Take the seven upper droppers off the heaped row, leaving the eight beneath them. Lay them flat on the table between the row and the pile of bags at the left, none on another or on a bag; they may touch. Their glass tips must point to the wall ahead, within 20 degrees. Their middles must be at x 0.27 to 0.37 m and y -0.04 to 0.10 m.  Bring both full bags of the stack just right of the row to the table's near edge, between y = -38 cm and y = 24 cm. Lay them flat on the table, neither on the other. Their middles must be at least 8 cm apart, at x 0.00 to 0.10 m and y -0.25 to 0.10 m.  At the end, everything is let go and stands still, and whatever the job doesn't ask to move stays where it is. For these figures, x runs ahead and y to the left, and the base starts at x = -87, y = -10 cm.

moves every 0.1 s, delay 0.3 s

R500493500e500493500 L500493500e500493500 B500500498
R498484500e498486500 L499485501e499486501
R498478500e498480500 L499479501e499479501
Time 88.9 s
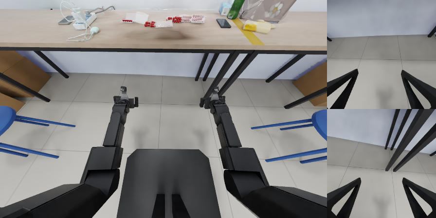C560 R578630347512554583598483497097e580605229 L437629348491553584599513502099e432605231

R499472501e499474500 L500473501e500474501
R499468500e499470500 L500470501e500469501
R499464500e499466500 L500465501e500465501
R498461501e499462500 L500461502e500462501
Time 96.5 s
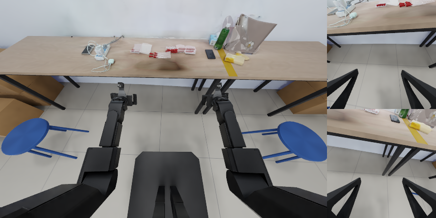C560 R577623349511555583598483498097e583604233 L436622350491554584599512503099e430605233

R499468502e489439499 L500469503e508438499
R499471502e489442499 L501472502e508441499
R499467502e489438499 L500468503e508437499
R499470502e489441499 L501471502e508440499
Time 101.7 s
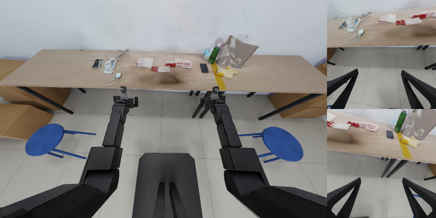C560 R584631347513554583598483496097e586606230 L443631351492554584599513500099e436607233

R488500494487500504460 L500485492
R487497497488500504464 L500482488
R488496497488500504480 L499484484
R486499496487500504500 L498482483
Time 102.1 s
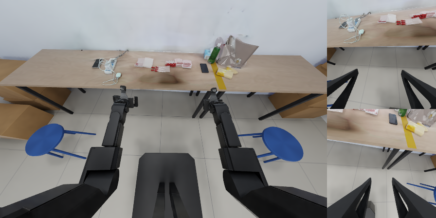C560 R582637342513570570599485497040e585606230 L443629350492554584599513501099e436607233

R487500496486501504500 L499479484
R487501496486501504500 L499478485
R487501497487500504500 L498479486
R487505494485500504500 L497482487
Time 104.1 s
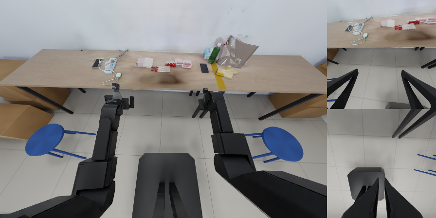C560 R572642331502598518600499498012e579605244 L443613339492554584599513501099e434606224

B515503501
B518503501
B520504502
B520504502
B520504502
B520504501
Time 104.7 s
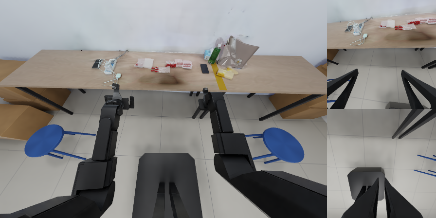C560 R567644330501598518600499500012e576607242 L438615334491554584599513502099e431608219

B520504501
B520504502
B520504502
B520504502
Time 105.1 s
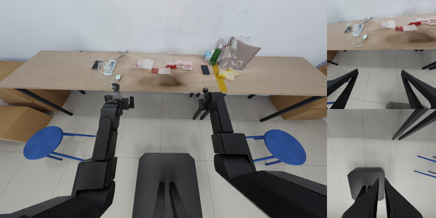C560 R567641333501598518600499499012e576604246 L438612339491554584599513502099e431605223

B520504502
B520505502
B520505502
B520505502
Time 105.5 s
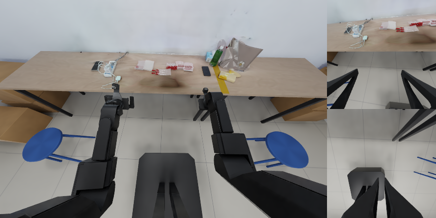C560 R566641334501598518600499500012e575604247 L438612339491554584599513503099e431605223

B520504502
B520504502
B520504502
B520504502
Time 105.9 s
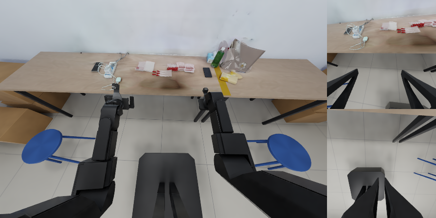C560 R566641333501598518600499500012e576604246 L438612337491554584599513503099e431605222

B520504502
B520504502
B520504502
B520504502
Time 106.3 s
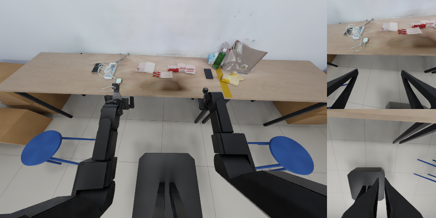C560 R572642334502598518600499498012e580605247 L443613340492554584599513501099e435606225

B520504502
B520504502
B520504502
B520505502
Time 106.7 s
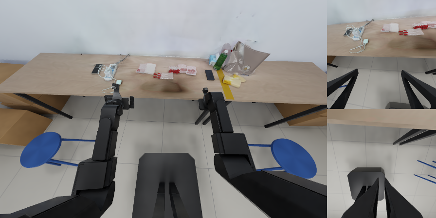C560 R567642331501598518600499499012e576605244 L439613337491554584599513502099e431606221

B520505502
B520505502
B520504502
B520504502
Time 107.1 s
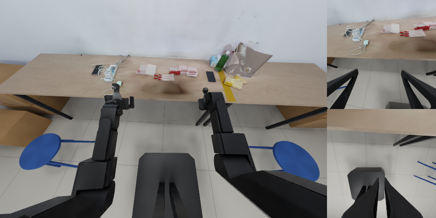C560 R566642331501598518600499499012e575605244 L438613336491554584599513502099e431606221

B520504502
B520504502
B520504502
B520504502
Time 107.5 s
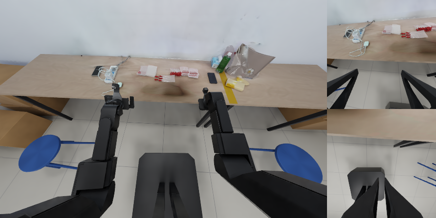C560 R566643332502598518600499499012e575606245 L438614337491554584599513502099e430607222

B520504502
B520504502
B520504502
B520504503
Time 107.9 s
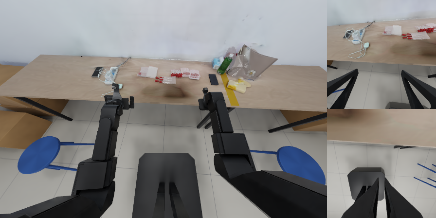C560 R566643332502598518600499499012e575606245 L438614338492554584599513501099e430607223

B520504503
B520505502
B520505502
B520505502
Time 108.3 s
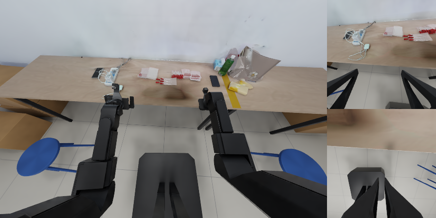C560 R566642333501598518600499500012e575606246 L438614338491554584599513502099e431606223

B520504502
B520504502
B520504502
B520504502
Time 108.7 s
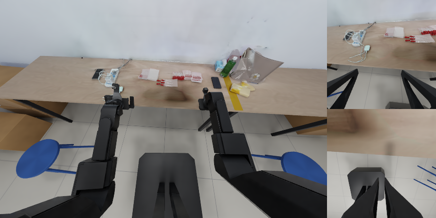C560 R567642333501598518600499500012e576605246 L438613338491554584599513503099e432606222

B520504502
B520504502
B520504502
B520504502
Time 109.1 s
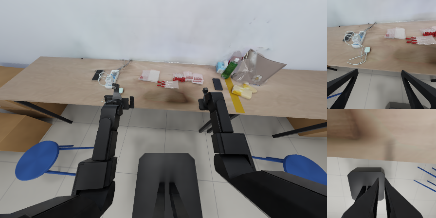C560 R565641336502598518600499499012e573604249 L437612342492554584599513501099e429605227

B520504502
B520504502
B520504502
B520504502
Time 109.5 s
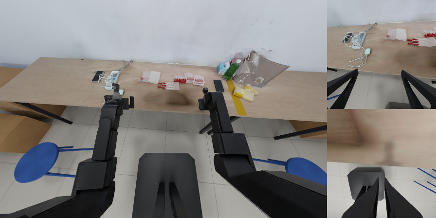C559 R565639333501598518600499500012e575602246 L437610338491554584599513503099e430603222

B520504503
B520505502
B520505502
B520505502
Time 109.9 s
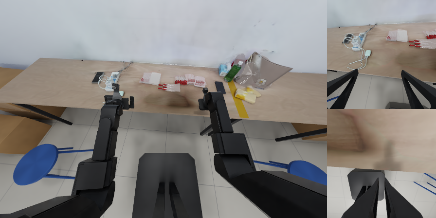C560 R566642333501598518600499500012e575605246 L437613338491554584599513503099e431606222

B520504502
B520504502
B520504502
B520504502
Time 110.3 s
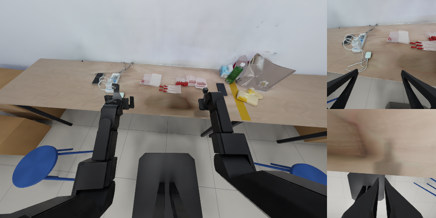C561 R566643331501598518600499500012e575606244 L437614335490554584599513503099e431607219

B520504502
B520504502
B520504502
B520504502
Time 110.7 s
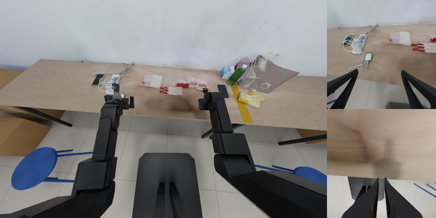C560 R566643332502598518600499499012e575606245 L438614338492554584599513501099e430607222

B520504502
B520504502
B520504502
B520504503
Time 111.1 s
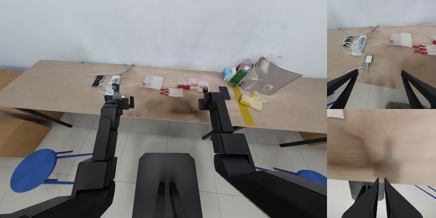C560 R567642329501598518600499500012e576605242 L438613334491554584599513502099e432606218

B520504503
B520504502
B520504502
B520504502
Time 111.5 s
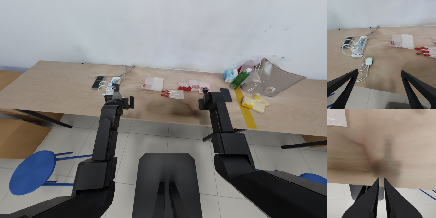C560 R565642330502598518600499499012e573605243 L436613336492554584599513501099e428606221

B520505502
B520505502
B520505502
B520504502
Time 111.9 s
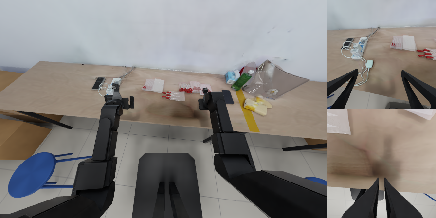C560 R564643331502598518600499499012e573606244 L436614337492554584599513502099e428607221

B520504502
B520504502
B520504502
B520504502
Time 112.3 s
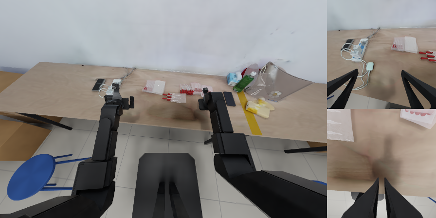C560 R563642332501598518600499499012e572605245 L434613337491554584599513502099e427606222

B520504502
B520504502
B520504502
B520504502
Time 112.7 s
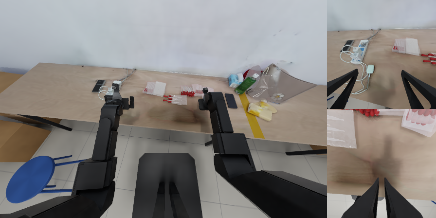C560 R560641330501598518600499500012e569605243 L431613335491554584599513503099e425606219

B520504502
B520504502
B520504502
B520504502
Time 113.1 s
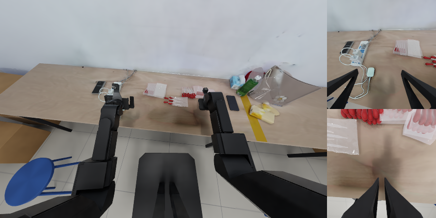C561 R567642329502598518600499499012e576605242 L439613335491554584599513502099e431606220

B520504503
B520504502
B520504502
B520504502
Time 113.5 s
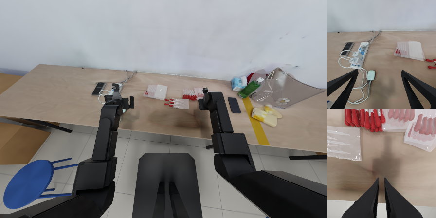C560 R566640330502598518600499499012e574603243 L437611336491554584599513502099e430604220

B520504502
B520504502
B520504502
B520505502
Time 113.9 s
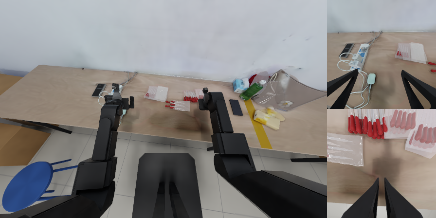C560 R567642333501598518600499499012e575605246 L438613338491554584599513502099e431606223

B520505502
B520504502
B520504502
B520504503
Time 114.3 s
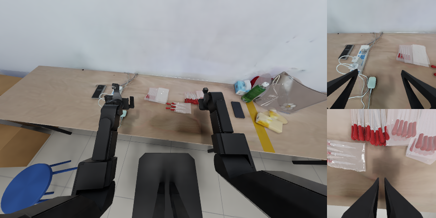C560 R561642334501598518600499502012e572605247 L433613336489554584599513504099e428606221

B520504503
B520504502
B520504502
B520504502
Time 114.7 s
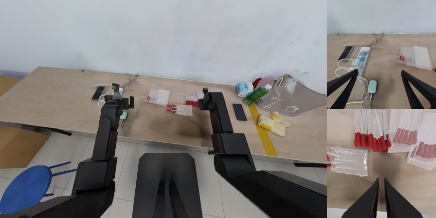C560 R567645332502598518600499499012e575608244 L438616338492554584599513501099e430609223

B520504502
B520504502
B520504502
B520504502
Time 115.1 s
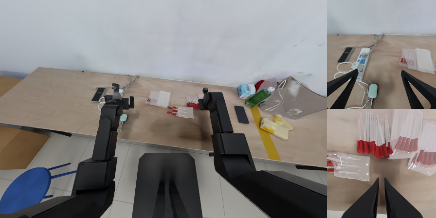C560 R567643332502598518600499499012e575606245 L439614338492554584599513501099e431607223

B520504502
B520504502
B520504502
B520504502
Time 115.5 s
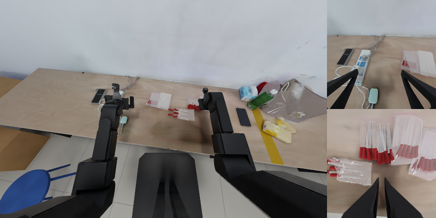C560 R565640335501598518600499499012e574603248 L437611340491554584599513502099e430604225

B520504502
B520504502
B520505502
B520505502
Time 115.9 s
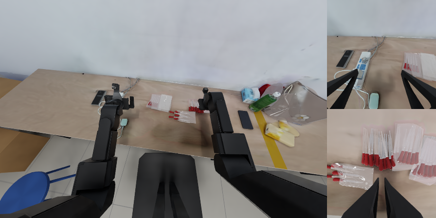C560 R564642333501598518600499500012e573605246 L435613338491554584599513502099e428606222

B520504502
B515503502
B510502501
B506501501
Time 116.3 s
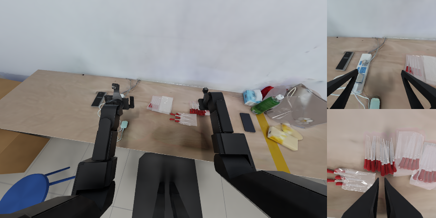C561 R562644326501598518600499500012e572607239 L434615330491554584599513503099e428608215

hold
hold
hold
hold
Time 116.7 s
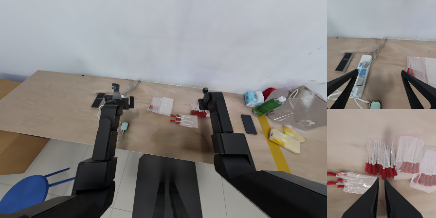C560 R564642333501598518600499500012e574605246 L435613337490554584599513503099e429606221

R497502504498500500500
R493504508497500500500
R483509519494499500500
R475514526492499500500
R472521523490499501500
R475526516490499500500
